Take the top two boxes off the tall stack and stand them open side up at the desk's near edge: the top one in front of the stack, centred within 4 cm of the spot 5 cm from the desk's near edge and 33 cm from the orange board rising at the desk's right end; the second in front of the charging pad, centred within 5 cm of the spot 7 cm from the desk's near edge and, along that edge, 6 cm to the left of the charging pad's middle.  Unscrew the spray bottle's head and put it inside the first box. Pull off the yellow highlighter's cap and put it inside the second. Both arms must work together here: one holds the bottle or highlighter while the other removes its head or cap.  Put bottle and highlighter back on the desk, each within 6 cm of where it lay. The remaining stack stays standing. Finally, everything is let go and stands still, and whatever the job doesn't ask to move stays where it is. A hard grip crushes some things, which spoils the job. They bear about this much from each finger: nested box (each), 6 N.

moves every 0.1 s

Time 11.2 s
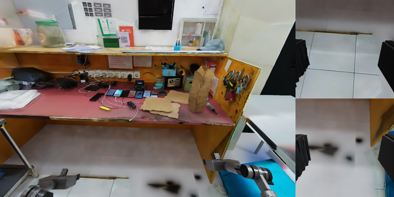C529 R603686382500575566600499502072e608633260 L389699365499577564600500502072e389634245 E500531

E500582
R499498501 L499499502 E500582
R499498501 L499498502 E500536
L500499502 E500506
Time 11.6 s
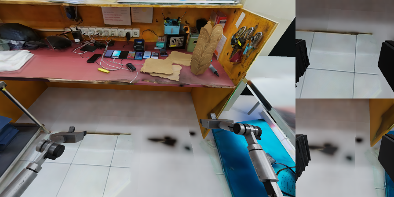C545 R599679377500575566600499502072e605626256 L385692361499577564600500502072e385626241 E500545

hold
R502498502e503500501
R511495503501500500500e509499500
R523490504503501500500e519498499
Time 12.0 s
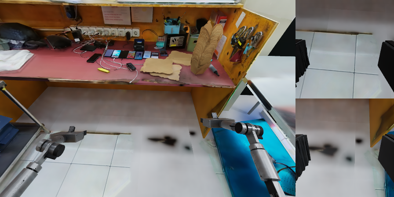C545 R602677378499574567600499502072e608625256 L386692361499577564600500502072e386626241 E500545

R533485504504502499500e529496497
R542480504504502498500e537493497
R548474504504501498500e544489497
R551467504505500498500e551484496
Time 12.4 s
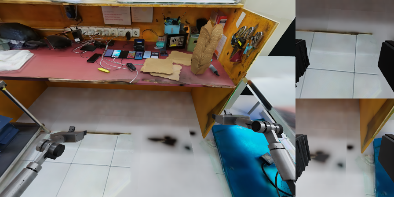C545 R621667380502569572600498499072e624621255 L386692361499577564600500502072e386626241 E500545

R550462503506499498500e555478494
R547457501505497498500e558471493
R541453499504496498500e559464494
R533449498504495498500e558456494
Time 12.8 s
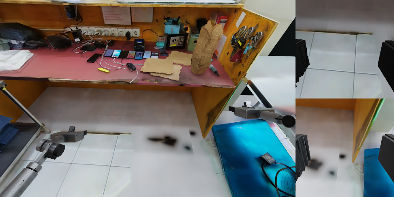C545 R639647381500563578600496504072e649608252 L386692361499577564600500502072e386626241 E500545

R523449495502493497500e555448496
R513450493500491497500e551441499
R501454491498490498500e545435502
R491460488496490498500e538431505
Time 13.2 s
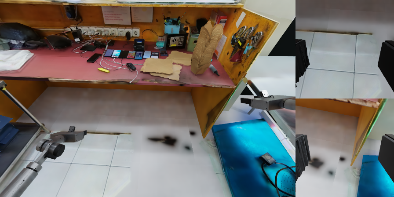C545 R642626378490563577598494517072e670582252 L386692361499577564600500502072e386626241 E500545

R483466484493489498500e530428509
R476474481491489499500e521427513
R471481479490489499500e513428516
R468487476488490499500e505431520
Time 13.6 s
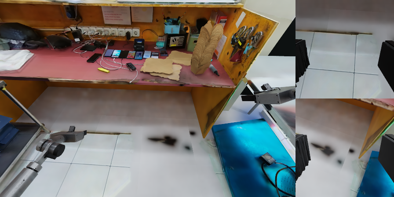C545 R630614370478573565594498534072e678551258 L386692361499577564600500502072e386626241 E500545

R467493474486492499500e497436523
R468499472486493498500e492442524
R469501472486493498500e487448524
R472506471486495499500e485456524
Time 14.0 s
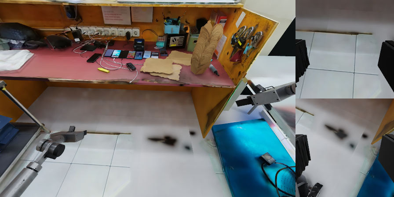C545 R616614358473585545590505543072e675528268 L386692361499577564600500502072e386626241 E500545

R478509471487497499500e484462522
R482505477490497498500e484469519
R485505481492498498500e486478516
R489504485493499499500e489485512
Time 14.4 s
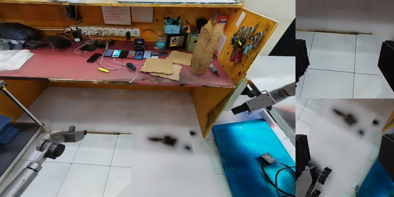C545 R608616348473591532589510545072e669516275 L386692361499577564600500502072e386626241 E500545

R494503492496499500500e493491507
R499502497e497497503
hold
hold
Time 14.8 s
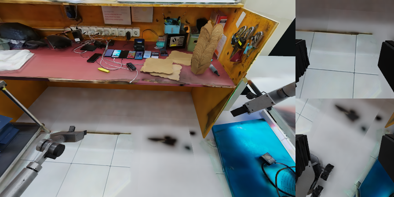C545 R607616347473592529588512545072e667513277 L386692361499577564600500502072e385626241 E500545

hold
hold
R483487509501499502476 L507480499499505502500
R466473517502498504476 L515460499498511505500
R462469519503497505493 L517453501499512505500
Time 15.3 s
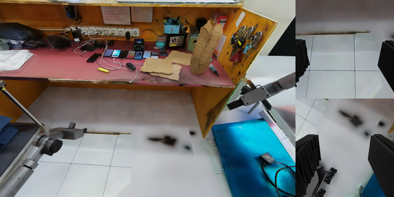C545 R597609352469590531587514547049e663510280 L390681361502578563600504492072e382625243 E500545

R462470519503497505500 L517453501499512505500e474494513
R462470519502498505500 L518453501499513505500e474493518
R462470518502498505500 L517453501499513506500
R461470518502497505500 L517453502499512505500
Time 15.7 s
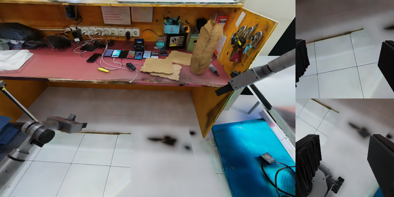C545 R580595360460586533584519551048e656505287 L397661360507580559595511473072e373623251 E500545

R461470519502497505500 L517452502499512505500
R461469520503497505500 L517452502500512505500
R461469519503497505500 L517452502500512505500
R462470518502497505500 L518452502499512505500
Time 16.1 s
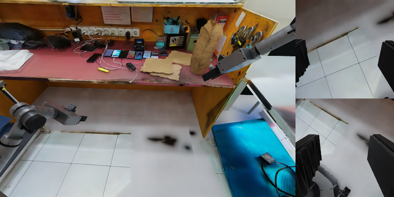C545 R564581368452581534580524555048e648502294 L405641360512583555588518455072e370619267 E500545

R462470519502497505500 L518451503499512505500
R461471519503498505500 L518451503500513505500
R461471519503498505500 L519451503500513505500
R462470518502497505500 L518451503499512505500
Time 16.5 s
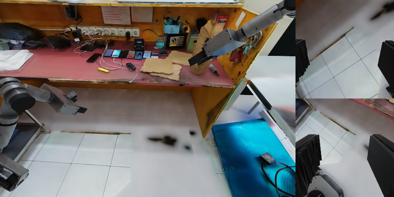C545 R547567377445575535576528559048e638500301 L412621360515585550575523438072e372611288 E500545

R462470518502497505500 L518451502499512505500
R461471519502497505500 L518451502500512505500
R461471518502497505500 L518451502500512504500e526467544
R460469519503498505500 L519450502499512504500e529463542
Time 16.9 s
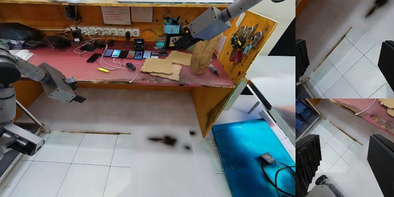C545 R530554385437569536571531563048e627500307 L419600360517588545561527425072e380598307 E500545

R461470519503498505500 L519450502499512505500
R478485510501498503500e485507511 L511471502500507503500
R495498502e498506505 L503492502
hold
